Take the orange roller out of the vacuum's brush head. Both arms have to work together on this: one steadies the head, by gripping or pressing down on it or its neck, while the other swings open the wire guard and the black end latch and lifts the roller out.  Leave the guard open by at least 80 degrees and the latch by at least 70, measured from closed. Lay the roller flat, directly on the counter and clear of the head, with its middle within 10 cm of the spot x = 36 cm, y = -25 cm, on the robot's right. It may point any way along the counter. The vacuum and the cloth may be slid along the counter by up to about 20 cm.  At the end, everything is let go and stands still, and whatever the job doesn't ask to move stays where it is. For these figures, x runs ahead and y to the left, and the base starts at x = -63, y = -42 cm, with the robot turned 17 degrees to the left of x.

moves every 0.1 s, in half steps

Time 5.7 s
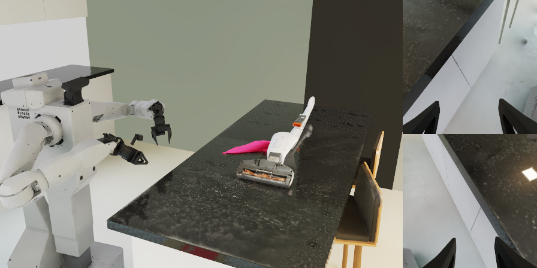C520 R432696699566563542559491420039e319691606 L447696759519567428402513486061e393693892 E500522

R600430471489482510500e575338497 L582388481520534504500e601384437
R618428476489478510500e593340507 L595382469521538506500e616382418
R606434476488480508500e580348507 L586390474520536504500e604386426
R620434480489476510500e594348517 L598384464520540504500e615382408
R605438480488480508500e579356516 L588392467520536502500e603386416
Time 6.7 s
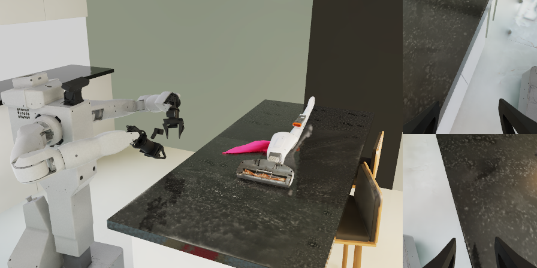C520 R454688697552569550573494432039e337667610 L462685753500573432401508508061e410680878 E500522

R605450499489478506500e592408548 L595398450521542501500e597386378
R603452506489478506500e594424555 L598398445521544501500e596384363
R596458511490482503500e588446557 L599400442521544501500e592386356
R560474516494488500500 L582412448519536500500e575398374
R542488513496490501500 L570418452516532499500e561406385
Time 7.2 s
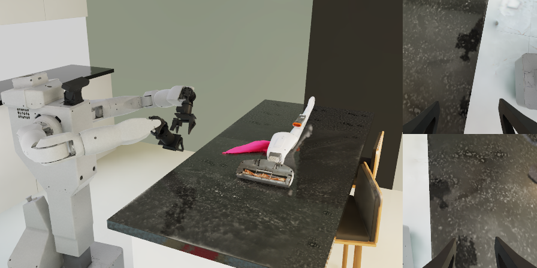C520 R472679698542573554583493445039e354654620 L475676747485578440404503527061e422669863 E500522

R534496508497490503500 L558428458512526498500e547418400
R542498499496496501500 L545438464508520498500e533434420
R528494510497494503500 L524454469503512497500
R521492512496494501500e528504520 L508472479502510499500
R521492508497496499500e525510517 L509486489503506501500
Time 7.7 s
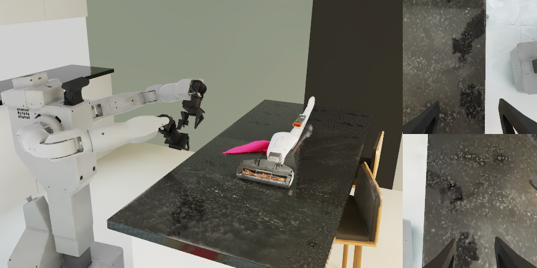C520 R479677698538575554586493450039e361652624 L483667741478582447408501540061e428657848 E500522

R518500509501496502500 L511490490503504501500
R516510503 L508488491500506500500e501468485
R516508505497496503500 L504484486500508500500e501462483
R516500510 L504474488499506498500
R511500507 L503472489
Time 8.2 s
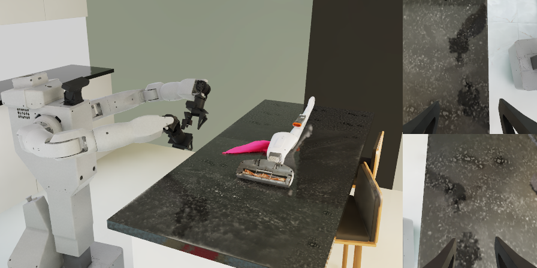C520 R482678698534576556587496452039e364653627 L486666740476582448409500542061e429653845 E500522

R504500507e508508506 L495484491
R501498504e505508503 L494494496
R500500506 L495496497
R501508502 L495494497
R501508502 L494494496
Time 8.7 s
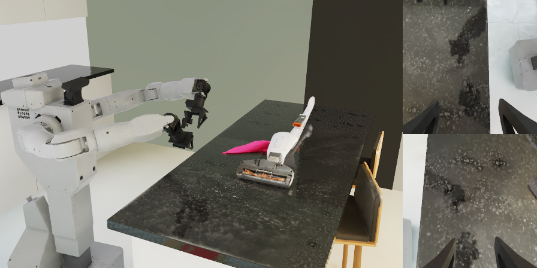C520 R483677699535576555588495452039e365653628 L486665740476582448410500543061e429652844 E500522

L497496497
L497496497
hold
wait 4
B505500501
B510499501
